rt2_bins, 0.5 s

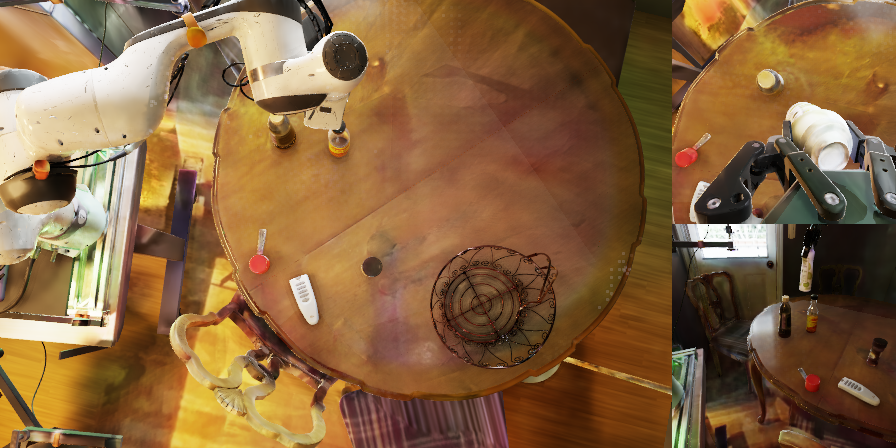R 591 278 382, -20 18 -96, 71 71 -1, 53. Camera 676 -109 1444, -1 12 -99, 100 9 0

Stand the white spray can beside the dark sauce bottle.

0 113 85 99 128 128 128 217
